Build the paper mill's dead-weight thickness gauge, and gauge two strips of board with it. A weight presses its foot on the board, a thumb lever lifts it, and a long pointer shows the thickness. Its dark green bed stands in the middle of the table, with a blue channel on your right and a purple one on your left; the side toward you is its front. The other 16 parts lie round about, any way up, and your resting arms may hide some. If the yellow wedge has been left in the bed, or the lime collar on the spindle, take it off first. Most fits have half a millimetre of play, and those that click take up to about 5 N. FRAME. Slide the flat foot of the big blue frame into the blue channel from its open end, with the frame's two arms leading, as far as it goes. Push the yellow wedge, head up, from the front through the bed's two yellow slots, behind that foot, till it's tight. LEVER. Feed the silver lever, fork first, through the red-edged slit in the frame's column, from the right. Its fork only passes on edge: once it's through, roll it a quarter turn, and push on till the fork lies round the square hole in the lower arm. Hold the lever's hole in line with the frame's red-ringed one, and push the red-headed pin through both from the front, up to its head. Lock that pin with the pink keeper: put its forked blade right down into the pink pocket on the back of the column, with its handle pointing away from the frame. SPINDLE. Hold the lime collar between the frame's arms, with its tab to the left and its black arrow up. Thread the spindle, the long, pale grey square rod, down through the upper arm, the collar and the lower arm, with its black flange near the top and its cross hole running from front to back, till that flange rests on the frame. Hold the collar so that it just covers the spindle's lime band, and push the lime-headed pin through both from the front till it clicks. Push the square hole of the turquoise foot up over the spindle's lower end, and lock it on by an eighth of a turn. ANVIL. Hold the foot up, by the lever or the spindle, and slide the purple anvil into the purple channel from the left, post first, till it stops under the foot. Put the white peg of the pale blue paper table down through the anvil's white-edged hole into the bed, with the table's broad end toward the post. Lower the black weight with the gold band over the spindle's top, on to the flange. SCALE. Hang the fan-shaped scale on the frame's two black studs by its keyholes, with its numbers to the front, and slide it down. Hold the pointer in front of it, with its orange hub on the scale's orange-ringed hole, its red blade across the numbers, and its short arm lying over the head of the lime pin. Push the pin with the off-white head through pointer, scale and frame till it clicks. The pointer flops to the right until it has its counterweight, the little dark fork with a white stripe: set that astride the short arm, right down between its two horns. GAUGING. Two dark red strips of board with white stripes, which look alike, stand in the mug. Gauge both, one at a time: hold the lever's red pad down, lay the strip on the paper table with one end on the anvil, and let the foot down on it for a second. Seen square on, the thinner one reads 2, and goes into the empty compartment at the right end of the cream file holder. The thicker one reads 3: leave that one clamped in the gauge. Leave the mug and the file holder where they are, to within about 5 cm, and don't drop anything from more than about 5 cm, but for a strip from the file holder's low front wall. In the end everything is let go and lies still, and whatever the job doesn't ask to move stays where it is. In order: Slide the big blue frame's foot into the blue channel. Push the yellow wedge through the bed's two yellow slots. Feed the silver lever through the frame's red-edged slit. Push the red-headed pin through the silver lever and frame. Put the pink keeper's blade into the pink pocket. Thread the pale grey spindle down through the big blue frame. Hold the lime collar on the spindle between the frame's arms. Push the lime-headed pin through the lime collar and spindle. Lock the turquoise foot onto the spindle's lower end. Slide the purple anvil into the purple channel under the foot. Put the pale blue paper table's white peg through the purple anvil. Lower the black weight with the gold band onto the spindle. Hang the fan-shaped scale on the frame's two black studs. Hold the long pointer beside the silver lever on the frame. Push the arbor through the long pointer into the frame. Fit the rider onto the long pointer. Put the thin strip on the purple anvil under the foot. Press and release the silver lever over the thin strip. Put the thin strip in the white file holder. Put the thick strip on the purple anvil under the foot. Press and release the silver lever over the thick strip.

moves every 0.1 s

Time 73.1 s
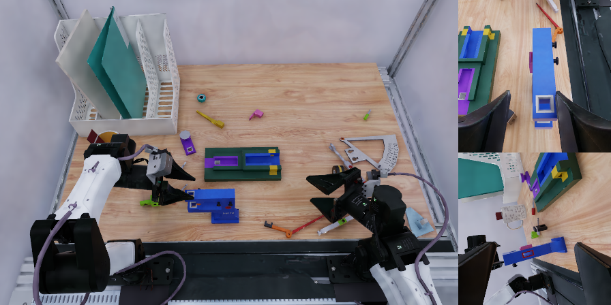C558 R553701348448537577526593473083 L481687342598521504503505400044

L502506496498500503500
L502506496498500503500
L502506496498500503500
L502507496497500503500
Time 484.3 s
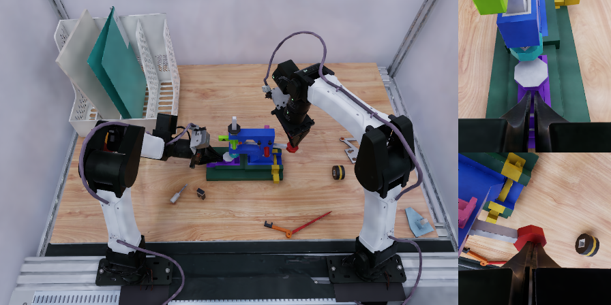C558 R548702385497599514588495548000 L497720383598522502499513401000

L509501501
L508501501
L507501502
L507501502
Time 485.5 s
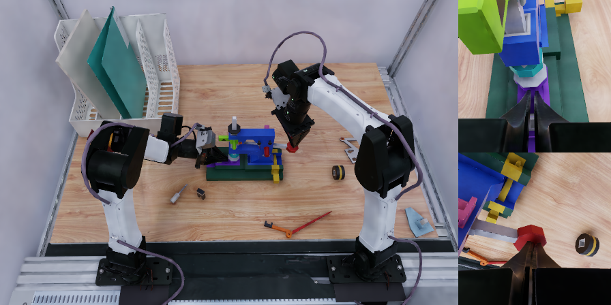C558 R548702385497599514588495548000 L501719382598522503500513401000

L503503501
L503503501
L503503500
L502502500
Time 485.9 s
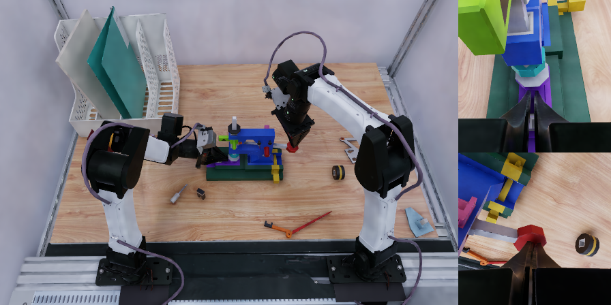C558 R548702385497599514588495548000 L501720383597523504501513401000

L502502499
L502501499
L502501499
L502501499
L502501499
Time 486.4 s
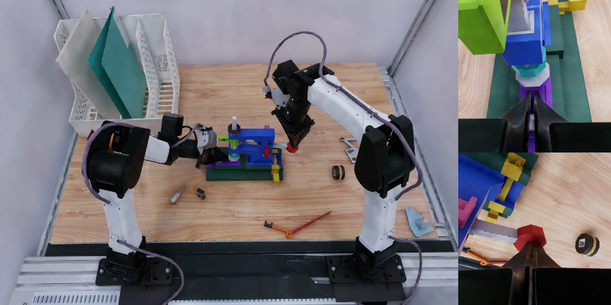C558 R548702385497599514588495548000 L501720383597523504501513401000

L502500499
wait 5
R500497500 L500500500
R501494500 L499500501501500500500
R501491500
R502488500 L499500502
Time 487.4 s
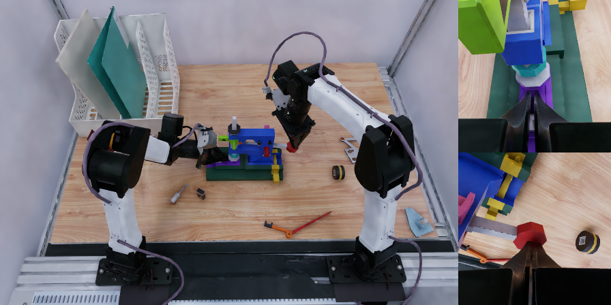C558 R548702383499599512588495548000 L501720383597523504501513401000

R501484502 L499500502501500500540
R499480505503500502500 L499500502501500500540
R497474509504500503500 L499500501501500500540
R496470511505500503500 L497503501499499501513
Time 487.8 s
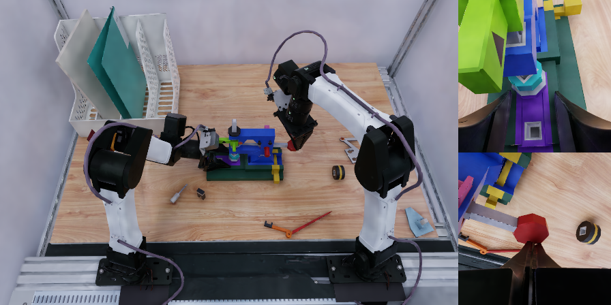C558 R550700381500600508587496548000 L503719382598522502498515401044

R494470513507500503500 L492503505499497502509
R493472516508500504500 L492504504499498502505
R493476516509500504500 L490504502498498502500
R493480517509500505500 L487504501497498501500
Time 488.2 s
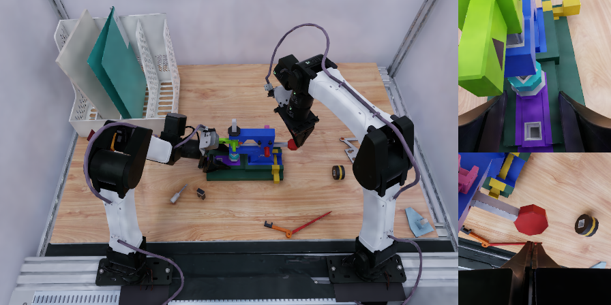C558 R550696381501600508587496548000 L503719382598522501498515401050

R493484515509500504500 L485504501497498501500
R493485516509500504500 L485503501498499501500
R493485516509500504500 L485503500
R493485516509500504500 L485502499498499502500
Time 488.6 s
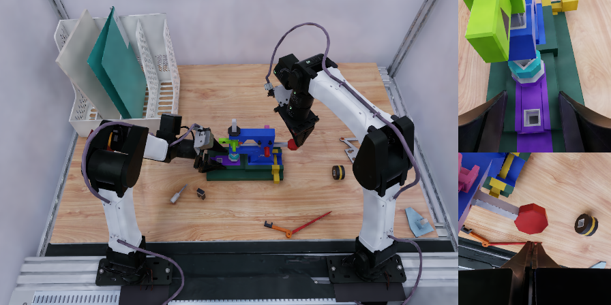C558 R549695382500600508587496548000 L500719382598521500498513401050

R493486515508500504500 L483500499
R494489512507500503500 L481498498498499502500
R496494508505500503500 L480496499
R498497505503500502500 L481494500
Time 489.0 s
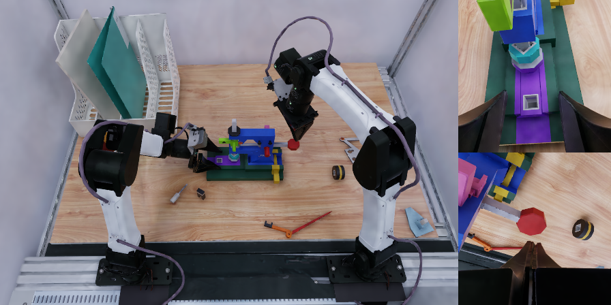C558 R548693384498599513588496548000 L495719382598521500498511401050

R499498503 L485493499
R499498501 L488492500502498502500
L489490501502498501500
L491490502503498501500
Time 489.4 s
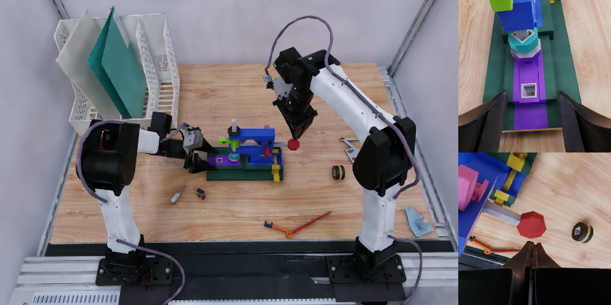C558 R548693385497599514588496548000 L492720381598522500498510400050

R501498499 L491488504503498501500
R501498499 L492486507505498501500
R501498499 L494485507505499501500
R501498498 L495485507505499500500
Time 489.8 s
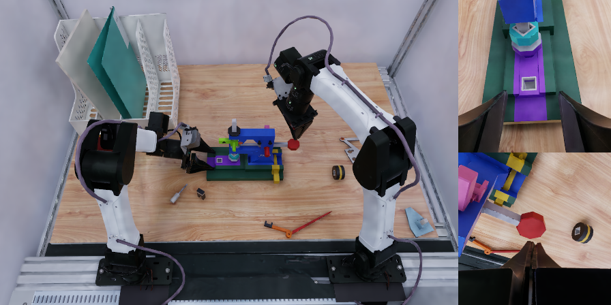C558 R548693385497599515588496548000 L491720382598522501499509400050

R501499498 L497486506505499500500
R501499498 L498488504504499500500
R501499498 L498488504504499500500
L498488504504499500500
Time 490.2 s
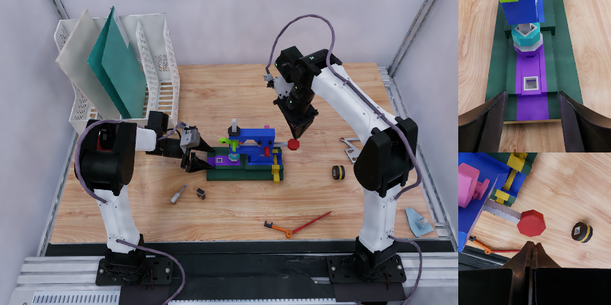C558 R548692385496599516588496548000 L490719382598522501499510401050

R501502499 L498489504504499500500
R500503499 L498492503503499500500
R500503499 L499497501
R500503499
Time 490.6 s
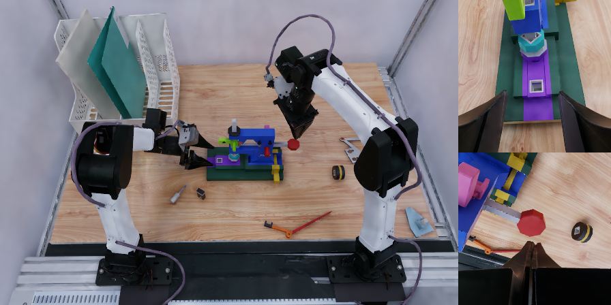C558 R548692385497599515588496548000 L490716383598522503500514401050

R500503499 L500502499
R500502499 L500503499
L500502499
L500502499
L500502499
L500502499
L500502499
L500502499
hold
R505502499 L500502499
R510504497501500500500
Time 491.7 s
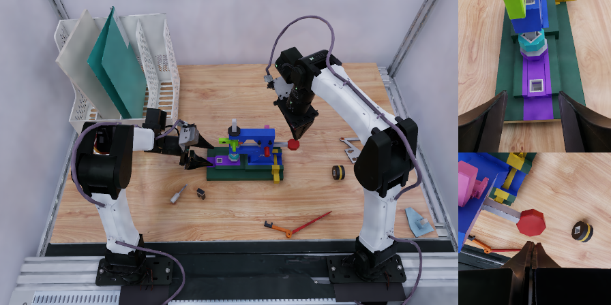C558 R548693384497599514588496548000 L490716383597522503500513401050

R522506490501500499500
R532505485503501499500 L500502499
R527498489505501500500
R528497489505501500540
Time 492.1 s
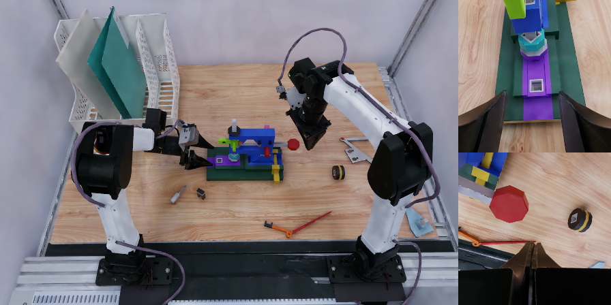C558 R558696379499599512588495546003 L490716383597522503500513401050

R528500490504500499540
R532507485502500498534
R535508482501500497500
R538506483502501497500
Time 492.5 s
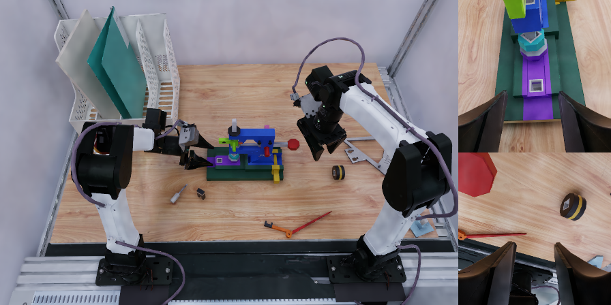C558 R567699373500599511589495545040 L490716383597522503500513401050

R538505484502500497500
R539506483502500497500
R540507482501500496500
R541508481500499496500
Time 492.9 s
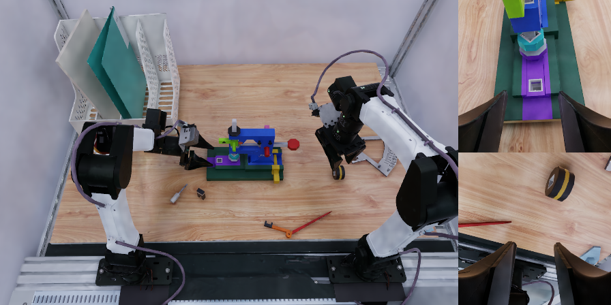C558 R579701366502599510590494543040 L490716383597522503500513401050

R529505488501499497500
R530505488501498497500
R531506487500498497500
R538509481499499497500
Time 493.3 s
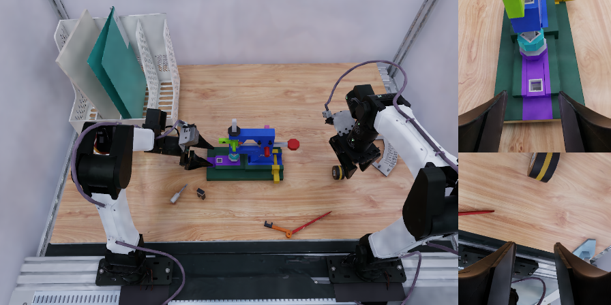C558 R589703361503600509590493543040 L490716383597522503500513401050

R530506486
R530506486500498497500
R531506486500498497500
R538509481499498497500
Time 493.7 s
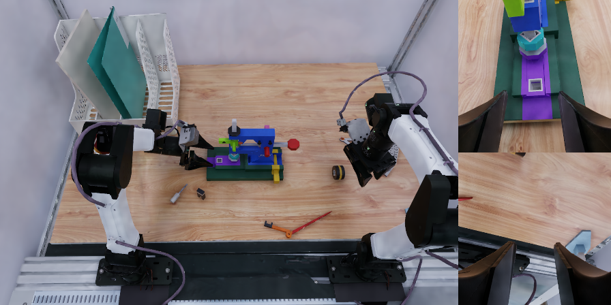C558 R598705356505600508591492541040 L490716383597522503500513401050

R531506485
R530506486499498498500
R531507485499497498500
R538510480498498498500
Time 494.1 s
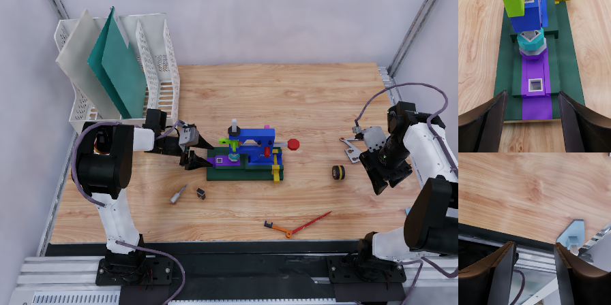C558 R608708350506600507592492539040 L490716383597522503500513401050

R530507485
R529507486498497499500
R530507485498497499500
R537510479498499499500
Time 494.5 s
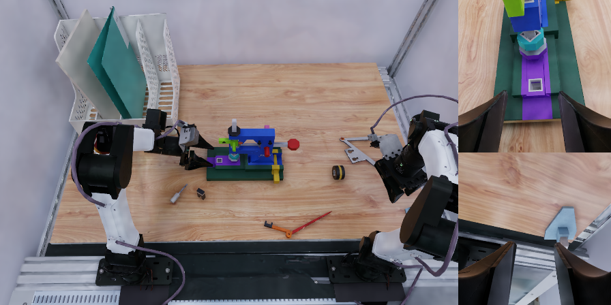C558 R618710345507600505592492538040 L490716383597522503500513401050

R528508483
R527508484498499500500
R527508486498499500500
R528509484
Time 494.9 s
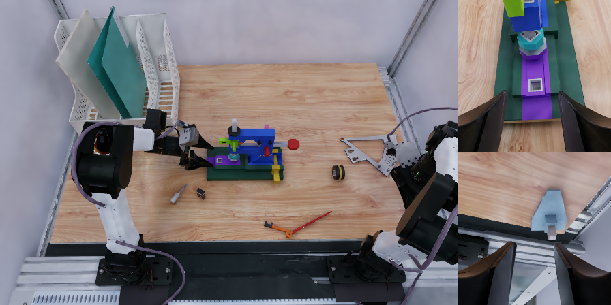C558 R628711340508600505593491534040 L490716383597522503500513401050

R526511483497501501500
R521510487496500502500
R517509489497500502500
R512507493497500502500
